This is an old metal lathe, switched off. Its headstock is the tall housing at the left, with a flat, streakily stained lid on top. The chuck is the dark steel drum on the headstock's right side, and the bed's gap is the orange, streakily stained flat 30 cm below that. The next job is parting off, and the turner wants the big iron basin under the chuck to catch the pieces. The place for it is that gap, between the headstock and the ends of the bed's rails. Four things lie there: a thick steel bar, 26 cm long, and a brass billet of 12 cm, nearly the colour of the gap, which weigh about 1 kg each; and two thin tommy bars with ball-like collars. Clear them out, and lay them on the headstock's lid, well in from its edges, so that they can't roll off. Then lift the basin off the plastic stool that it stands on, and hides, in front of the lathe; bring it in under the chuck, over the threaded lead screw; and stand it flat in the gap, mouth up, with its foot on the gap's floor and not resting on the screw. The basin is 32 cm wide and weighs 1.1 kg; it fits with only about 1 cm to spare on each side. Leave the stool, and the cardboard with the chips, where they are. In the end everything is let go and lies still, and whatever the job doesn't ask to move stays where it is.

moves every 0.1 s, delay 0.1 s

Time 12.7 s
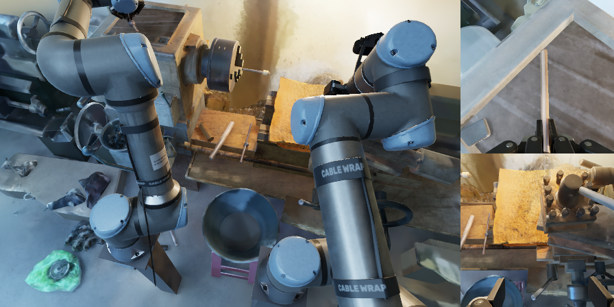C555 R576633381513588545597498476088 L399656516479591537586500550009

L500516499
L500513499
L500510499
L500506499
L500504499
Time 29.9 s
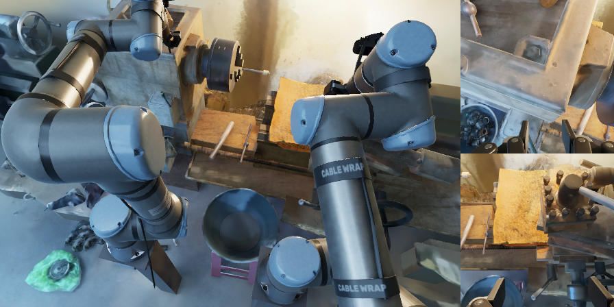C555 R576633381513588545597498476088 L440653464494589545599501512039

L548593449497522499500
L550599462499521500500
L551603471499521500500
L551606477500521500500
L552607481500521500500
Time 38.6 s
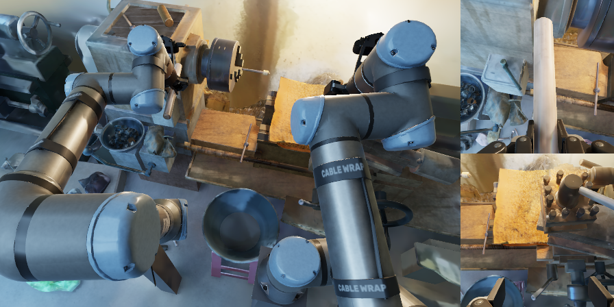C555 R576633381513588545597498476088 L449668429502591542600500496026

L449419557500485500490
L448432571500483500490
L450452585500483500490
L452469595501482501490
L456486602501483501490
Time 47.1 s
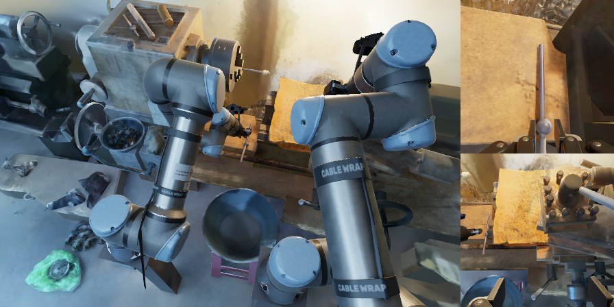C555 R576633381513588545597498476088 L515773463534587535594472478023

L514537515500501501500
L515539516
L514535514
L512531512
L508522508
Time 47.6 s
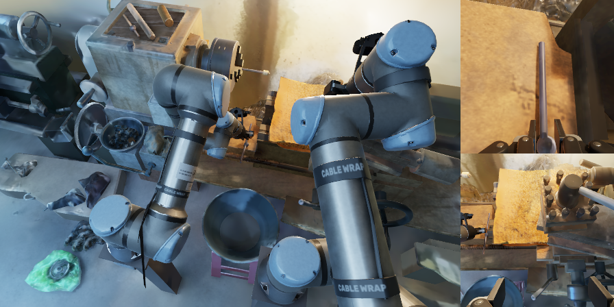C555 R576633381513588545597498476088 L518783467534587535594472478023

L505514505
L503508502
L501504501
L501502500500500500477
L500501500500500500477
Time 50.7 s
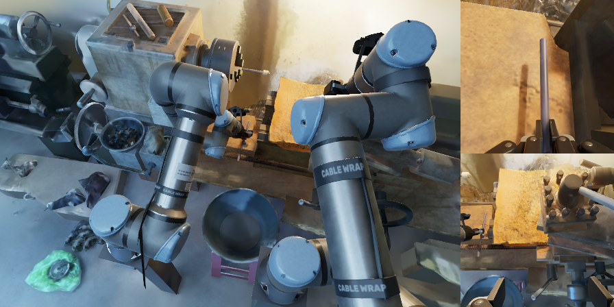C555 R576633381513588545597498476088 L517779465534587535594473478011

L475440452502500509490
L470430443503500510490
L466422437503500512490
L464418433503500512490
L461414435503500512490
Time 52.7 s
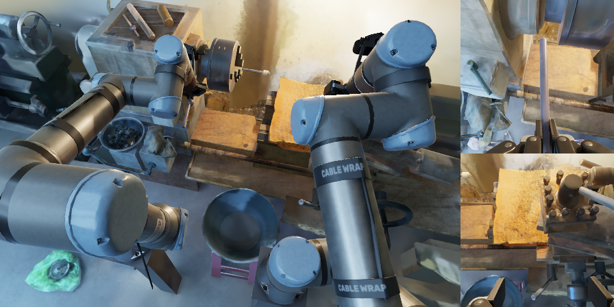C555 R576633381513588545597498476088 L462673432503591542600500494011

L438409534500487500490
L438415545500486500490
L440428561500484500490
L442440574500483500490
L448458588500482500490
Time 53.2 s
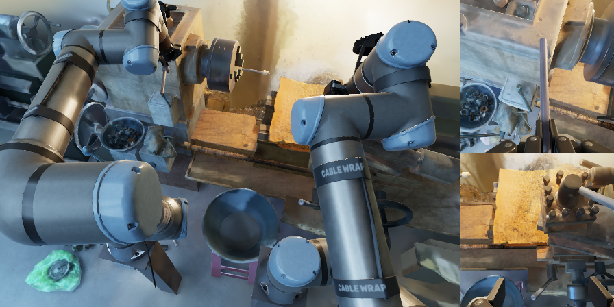C555 R576633381513588545597498476088 L443646444497591542600500508011

L453472598500481500490
L459488605500481500490
L464499609500480500490
L467507612500480500490
L470511613500481500490
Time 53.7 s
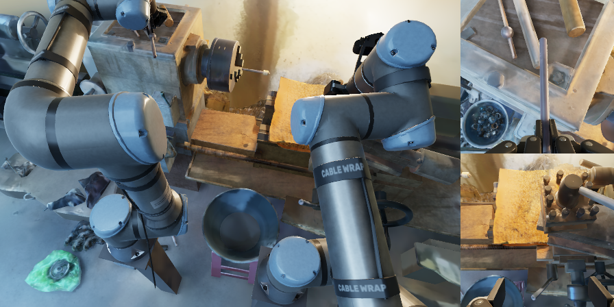C555 R576633381513588545597498476088 L431638469490591541597500525011

L471514614500481500490
L472516613500481500490
L473517612500481500490
L474519611500481500490
L478529595499484500490
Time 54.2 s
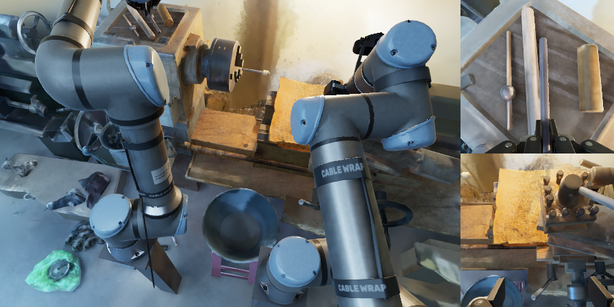C555 R576633381513588545597498476088 L421641506481591538589499546011

L482539578499487500490
L488545553499491500490
L492548534500495500490
L496544519
L498538510
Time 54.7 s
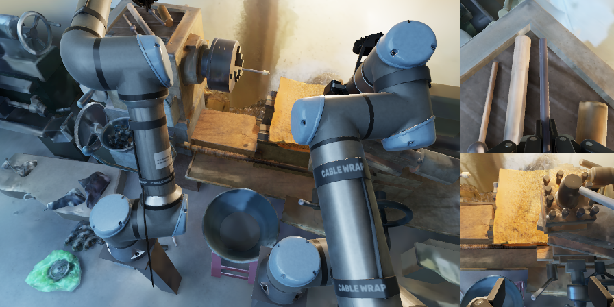C555 R576633381513588545597498476088 L416650527477591534583500556011

L499529505
L500520502
L500512501
L500508501
L500505501499499500514
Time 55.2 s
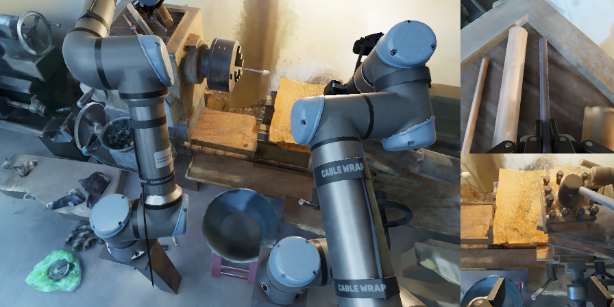C555 R576633381513588545597498476088 L415659530477591535582499557011

L500504501499499500512
L500504501499500500512
L500502501500500500512
L500501500500500500506
hold
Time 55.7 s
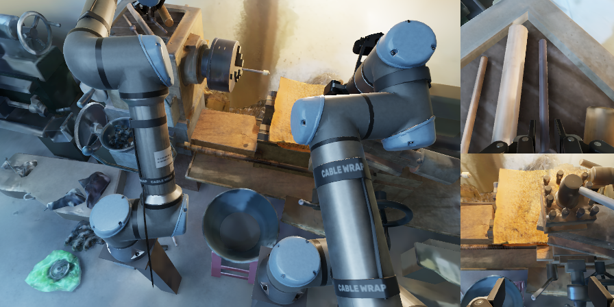C555 R576633381513588545597498476088 L415660530476591534582500557023

hold
hold
hold
hold
hold
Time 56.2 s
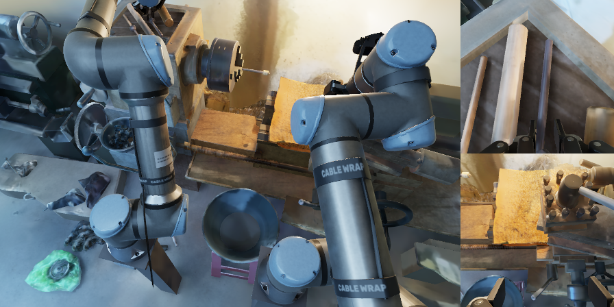C555 R576633381513588545597498476088 L415660530476591534582500557023

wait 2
L501487500
L502476499
L503457489500502500500
L504442479499503500500
L506448451497507499505
L507459427495511499505
L507474406494514498510
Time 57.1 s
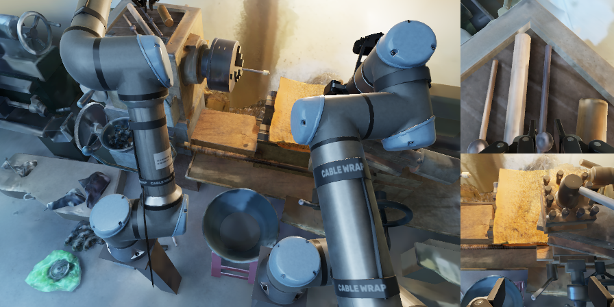C555 R576633381513588545597498476088 L416650527477591534583500556023

L507487392493516498510
L507494385492518497510
L507498382492518497509
L508501381492519497510
L509503380492519497508
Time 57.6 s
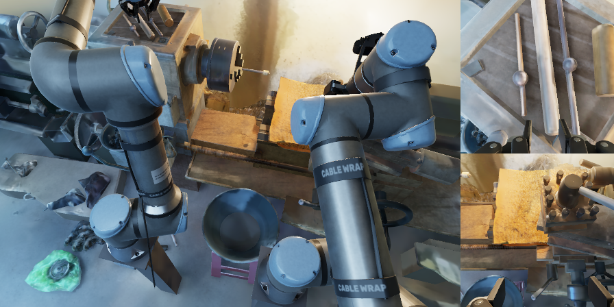C555 R576633381513588545597498476088 L418643493485594530592501540034

L511509380492519496509
L514515381492520496508
L519527385491520496508
L523536389491521495507
L528550396491521495506
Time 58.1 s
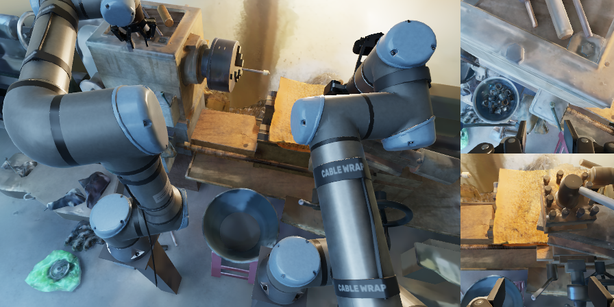C555 R576633381513588545597498476088 L421645461493597525597501523044

L532560403491522494505
L537572414491521494500
L540580422492521494500
L543587432492520494500
L545592439492520493500
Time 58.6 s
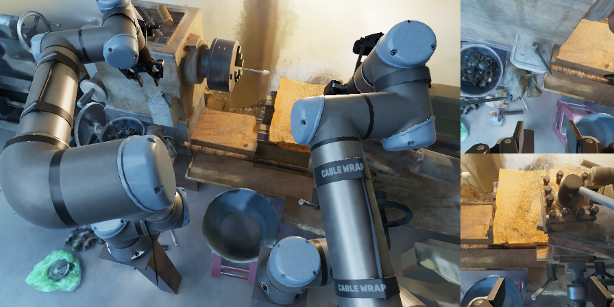C555 R576633381513588545597498476088 L431662431504599516600496501050

L546595443492520493500
L547597446492520493500
L547597447492519493500
L547598447492519493500
L547598447492519493500
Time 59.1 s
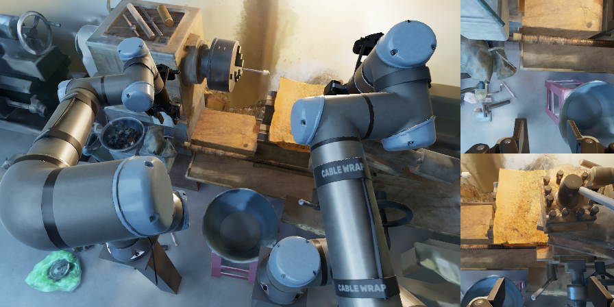C555 R576633381513588545597498476088 L446693412514599505597488479050

L546598447492519494500
L544600449492518494500
L543601451493517493500
L538604455493515493500
L535607458493513492500
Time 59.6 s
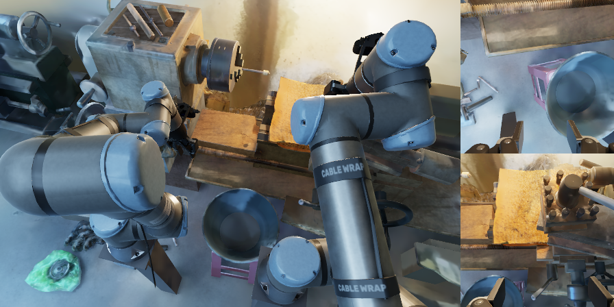C555 R576633381513588545597498476088 L458720399520598495591480464050

L529610463494510492500
L524612467494507492500
L519613472495505492500
L515613476495503492500
L511605480495502493500
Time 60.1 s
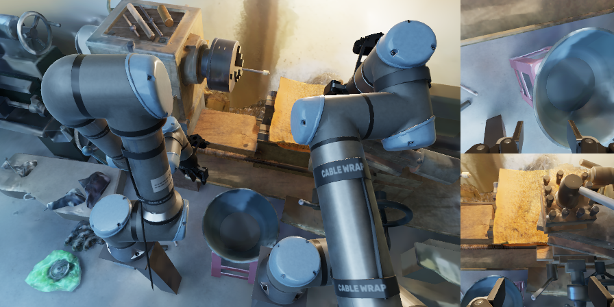C555 R576633381513588545597498476088 L468753389527595486584470455050

L509596483496501493500
L506576486497500495500
L505560490498500496500
L503539493498500497500
L502524496
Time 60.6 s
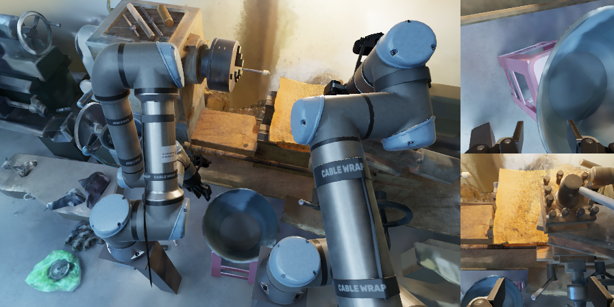C555 R576633381513588545597498476088 L471783383533593482581462455050

L501513498
L500507499
L500503500
hold
hold
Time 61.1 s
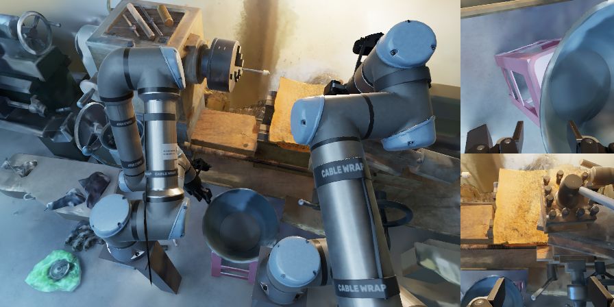C555 R576633381513588545597498476088 L471787382534592481581460456050

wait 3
L503507498
L506515497
L509525495
L512533493
L514538492
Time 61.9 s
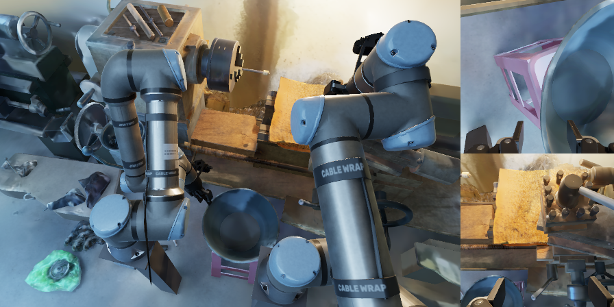C555 R576633381513588545597498476088 L472791382534592481581460456050

L515541491
L516542490
L516543490
L514537491
L512532492
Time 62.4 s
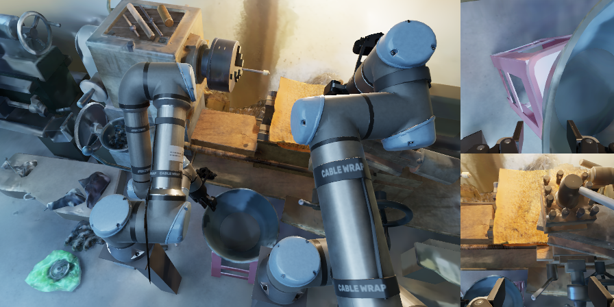C555 R576633381513588545597498476088 L476802380534592481581460456050

L508522494
L505514496
L503508498
L502504499
L501502499500500500460
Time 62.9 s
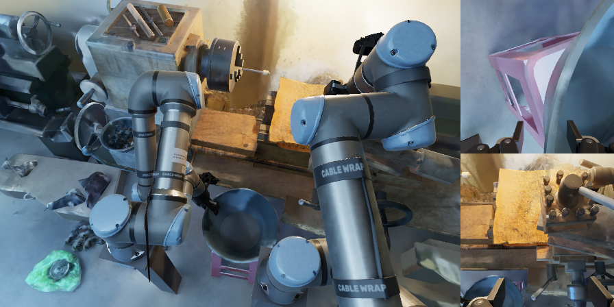C555 R576633381513588545597498476088 L479809378534592481581460456050

L501501499500500500460
L500501499500500500460
hold
L500500500500500500463
L500500500500500500476
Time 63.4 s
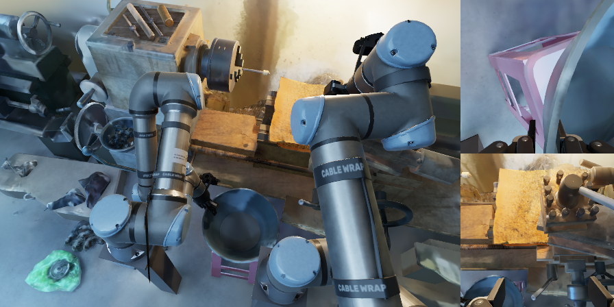C555 R576633381513588545597498476088 L479809378535592481580460456017

L499500500500500501490
L500500500500500501491
L500492500500500500500
L500485500
L500477500499500498500
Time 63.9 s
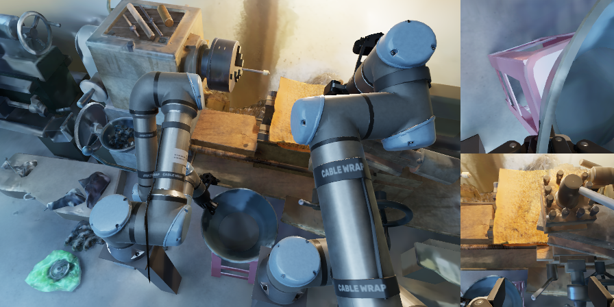C555 R576633381513588545597498476088 L479809378534592481581461456004

L501470500499500497496
L501470500499499497496
L501473500499500497496
L501480500
L501487500
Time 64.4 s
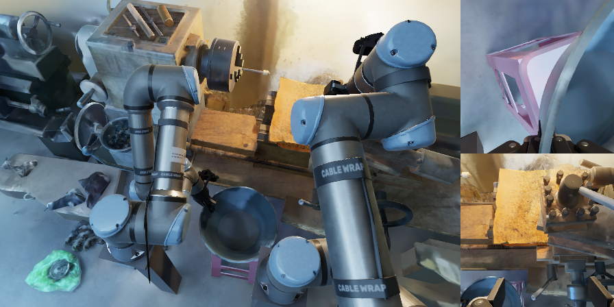C555 R576633381513588545597498476088 L479802378536591480580459456005

L501492500
L501495500
L501497500
L501498500
hold
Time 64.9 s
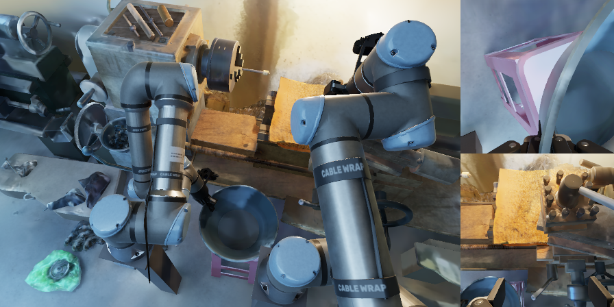C555 R576633381513588545597498476088 L479799378536591479580458456005

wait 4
L499491501500498501496
L497481501
L494466504499495502496
L490455506499493502496
L484451515499489502496
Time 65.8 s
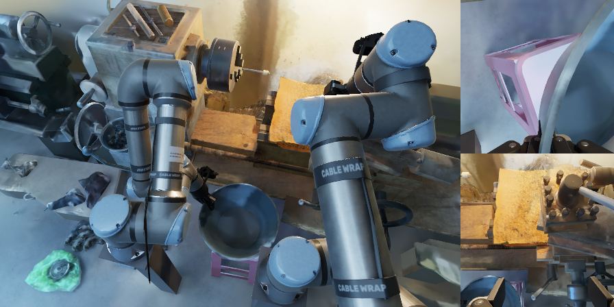C555 R576633381513588545597498476088 L479795378537591480581458458005

L478451522499486502496
L473456530499482501496
L469460536499479500496
L467465537499477499496
L467469538499475499496
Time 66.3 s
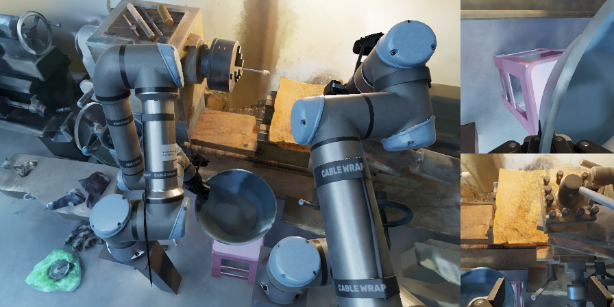C555 R576633381513588545597498476088 L472781385538591485587459471005

L468473537499474498496
L470477536499473498496
L473480534499473498496
L475483532499473498496
L479487529499473498496
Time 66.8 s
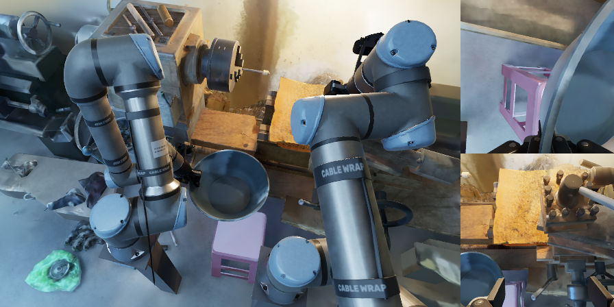C555 R576633381513588545597498476088 L463773396543590495590457496005

L481489526498473498496
L484492524498473497496
L487494521498473497496
L490495519498473497496
L492497517498473497496
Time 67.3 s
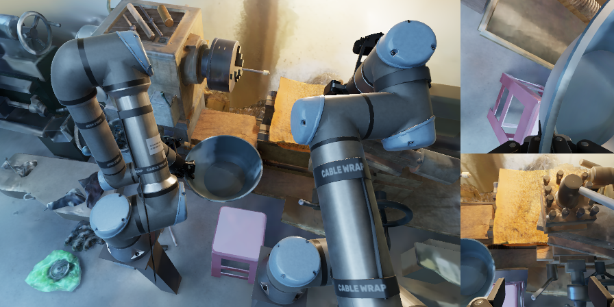C555 R576633381513588545597498476088 L457770404545589506587455522005

L497498516497473497496
L500499515497473496496
L506501515496474495496
L510501515496475494496
L514502515495477493496
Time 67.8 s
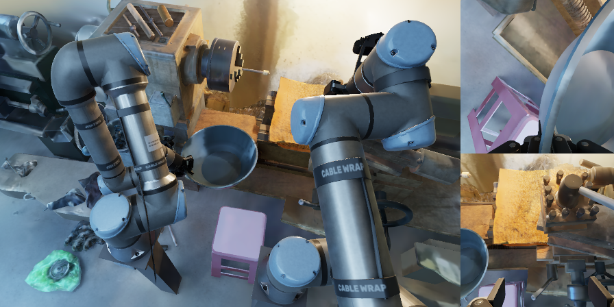C555 R576633381513588545597498476088 L457770409545588516575453546005

L517502515495478493496
L516502514496481494496
L514502512497484494496
L510501508498489496496
L507501506499493497496
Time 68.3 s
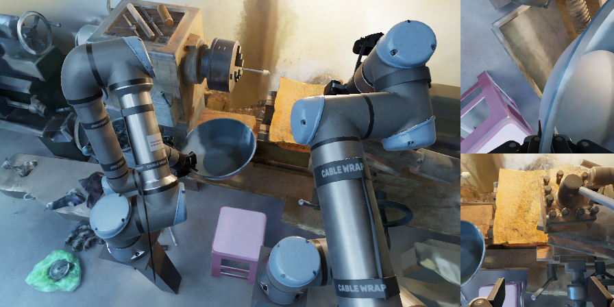C555 R576633381513588545597498476088 L461770413546586521560452564005

L504500503499496499496
L502500502
hold
hold
hold
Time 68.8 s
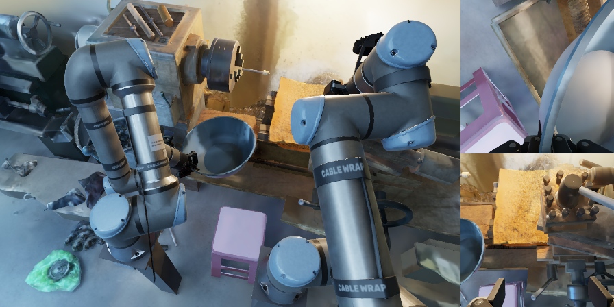C555 R576633381513588545597498476088 L462770414547585523556451567005

hold
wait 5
L505500506499497499496
L510501513498493498496
L516501521497488497496
L521501527496484497496
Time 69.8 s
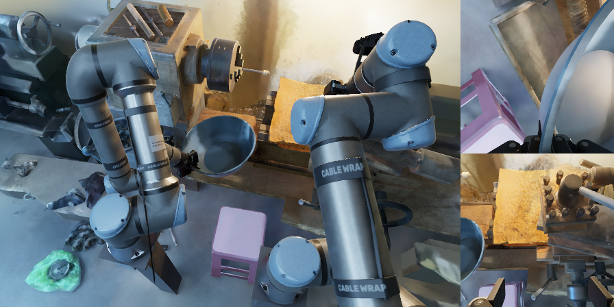C555 R576633381513588545597498476088 L463770415547585523555452568005

L525500530496482497496
L528500532495480498496
L530499533495480499496
L531498535495480500496
L531496537496481500496
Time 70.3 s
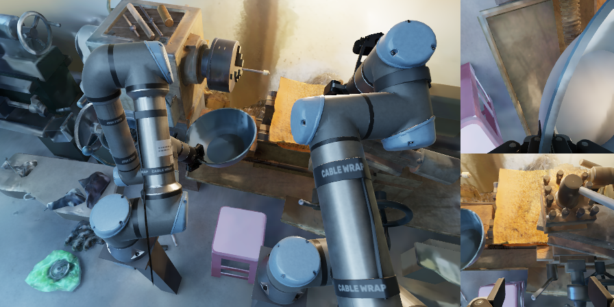C555 R576633381513588545597498476088 L470770424544585528540454579005

L531496539496482501496
L530496541497484501496
L528497543498486502496
L526497544498488502496
L525498544499489503496
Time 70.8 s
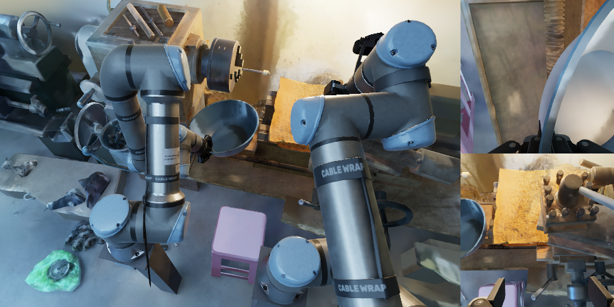C555 R576633381513588545597498476088 L478769435538587532526457586005

L523499544499490503496
L522500543499491504496
L520502542500491505496
L518504541500492506496
L514509536501493509496
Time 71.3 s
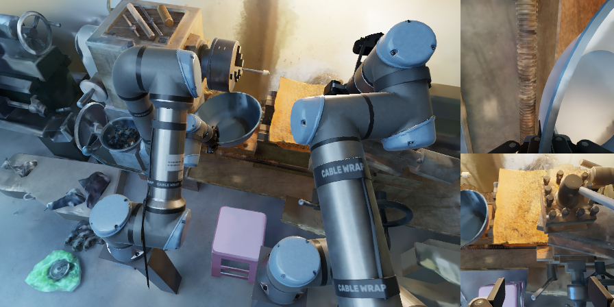C555 R576633381513588545597498476088 L486769449531589535518459589005

L511515531501494511496
L506518523502495512496
L502520517502496512496
L499520511503498511496
L497519507503498510496
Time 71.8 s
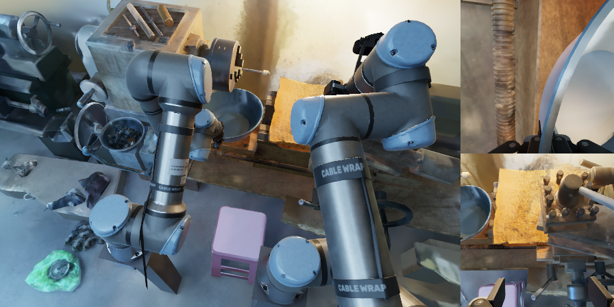C555 R576633381513588545597498476088 L489773458519591537517459590005

L497515504502499508496
L498510503501499505496
L499506501501500503496
L499503501
L499502500
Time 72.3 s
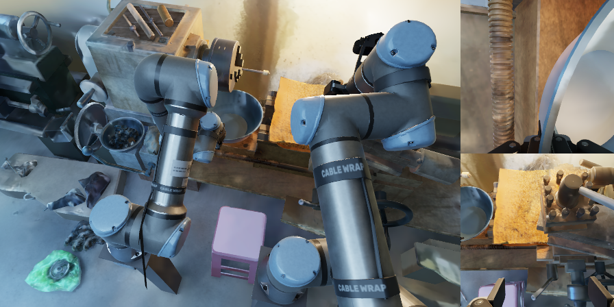C555 R576633381513588545597498476088 L489777459512591539519459589005

hold
hold
hold
hold
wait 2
L500500500500500500536
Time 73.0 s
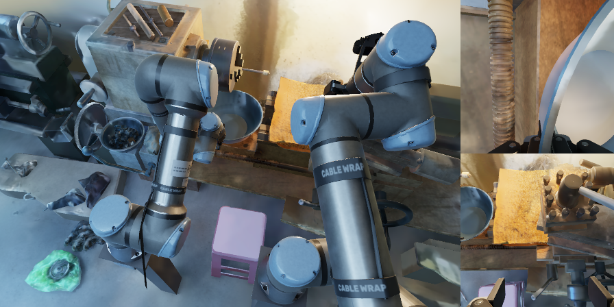C555 R576633381513588545597498476088 L488777459512591540520459589005

L500500500500500500536
L500500500500500500536
L500500500500500500536
L500502498499500500526
L500502498499500500511
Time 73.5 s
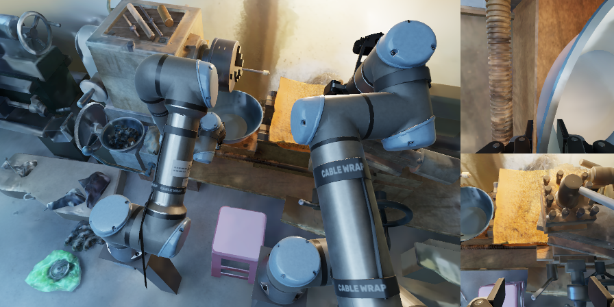C555 R576633381513588545597498476088 L488777460512591540520458589035

L499492494
L498481490
L495460482
L493442475
L490427462500500500512
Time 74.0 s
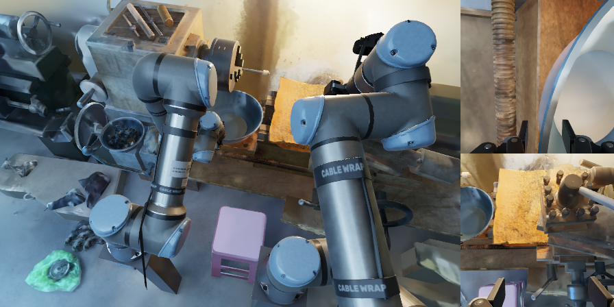C555 R576633381513588545597498476088 L488773457512591539520459589040

L488417451500499500512
L486414439500499500531
L486413431500499500531
L486422431500500500534
L487430434500500500531
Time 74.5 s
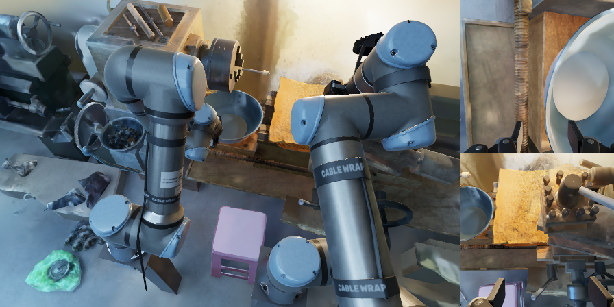C555 R576633381513588545597498476088 L485749443512591539519459589058

L490445447500500500524
L492458458500500500517
L495473473500500500507
L496484484500500500505
L498492491
